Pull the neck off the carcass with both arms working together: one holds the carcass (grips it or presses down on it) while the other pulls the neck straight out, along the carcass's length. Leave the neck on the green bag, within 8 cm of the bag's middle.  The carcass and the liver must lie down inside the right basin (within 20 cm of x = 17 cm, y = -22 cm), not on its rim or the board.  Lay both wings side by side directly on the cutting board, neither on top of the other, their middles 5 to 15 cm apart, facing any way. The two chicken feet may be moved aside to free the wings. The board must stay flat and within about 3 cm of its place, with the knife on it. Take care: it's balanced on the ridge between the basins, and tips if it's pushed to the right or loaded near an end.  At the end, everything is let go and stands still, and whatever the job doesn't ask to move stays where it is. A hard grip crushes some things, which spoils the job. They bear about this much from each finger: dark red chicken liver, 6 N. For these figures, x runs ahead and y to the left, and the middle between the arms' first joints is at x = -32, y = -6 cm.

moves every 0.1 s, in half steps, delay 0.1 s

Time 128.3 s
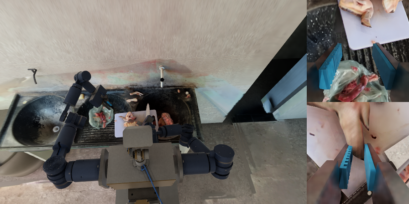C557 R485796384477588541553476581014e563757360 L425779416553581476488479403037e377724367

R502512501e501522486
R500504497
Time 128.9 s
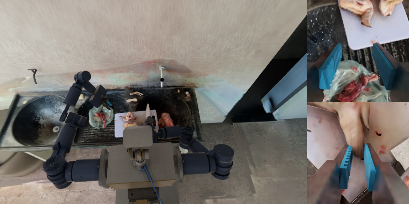C557 R485798384477588541554476581023e564760359 L425779416553581476488479403037e377724367

R500500500500500500511
hold
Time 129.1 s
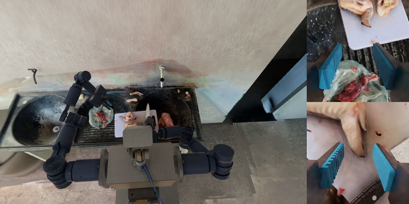C557 R485798384477588541554476581034e564760359 L425779416553581476488479403037e377724367

hold
hold
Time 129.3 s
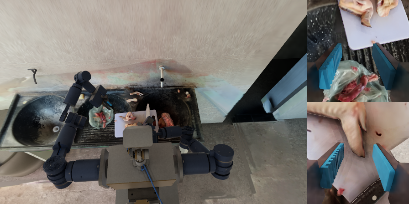C557 R485798384477588541554476581034e564759359 L425779416553581476488479403037e377724367

R502490497
R505478494
R512452484
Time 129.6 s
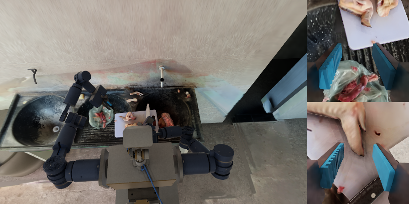C557 R485796383478588541554476581034e563759359 L425779416553581476488479403037e377724367

R519432477
R529428484e486490499
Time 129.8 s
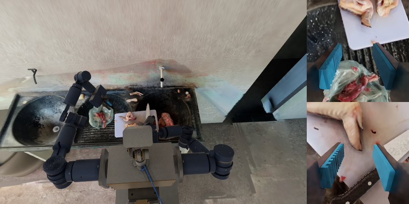C557 R487791381478588541554476581034e562757359 L425779416553581476488479403037e377724367

R539430494e493490502
R531452498
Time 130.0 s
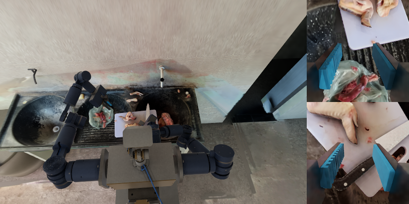C557 R492781380478588541554476581034e561756360 L425779416553581476488479403037e377724367

R517472500
R507488500
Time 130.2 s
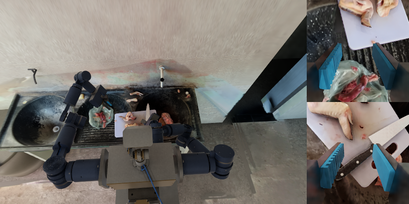C557 R494778380478588541554476581034e561755361 L425779416553581476488479403037e377724367

hold
hold
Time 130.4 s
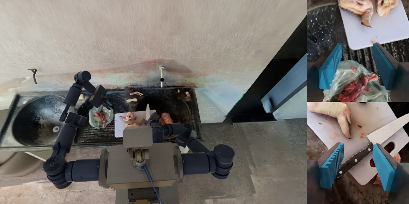C557 R494777380478588541554476581034e561754361 L425779416553581476488479403037e377724367

hold
hold
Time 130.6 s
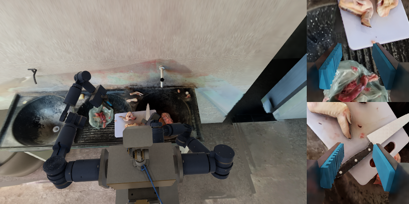C557 R494777380478588541554476581034e561754361 L425779416553581476488479403037e377724367

hold
hold
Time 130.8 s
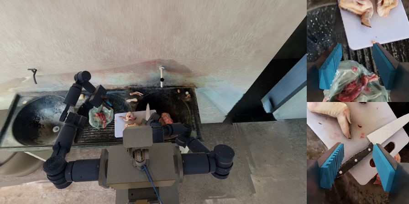C557 R494777380478588541554476581034e561754361 L425779416553581476488479403037e377724367

hold
hold
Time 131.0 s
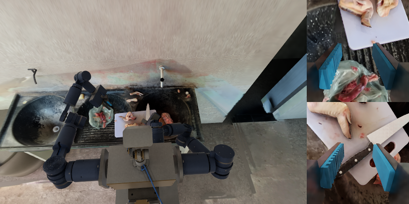C557 R494777380478588541554476581034e561754361 L425779416553581476488479403037e377724367

hold
hold
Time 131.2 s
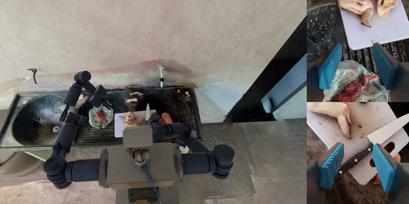C557 R494777380478588541554476581034e561754361 L425779416553581476488479403037e377724367

hold
hold
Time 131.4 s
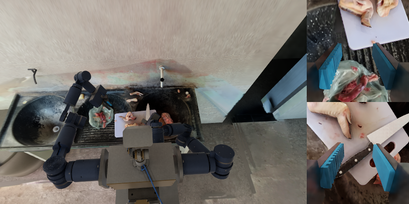C557 R494777380478588541554476581034e561754361 L425779416553581476488479403037e377724367

hold
hold
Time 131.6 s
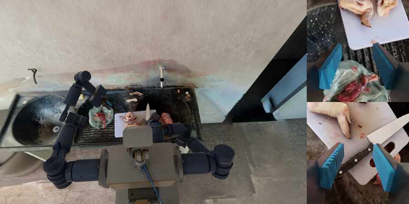C557 R494777380478588541554476581034e561754361 L425779416553581476488479403037e377724367

done
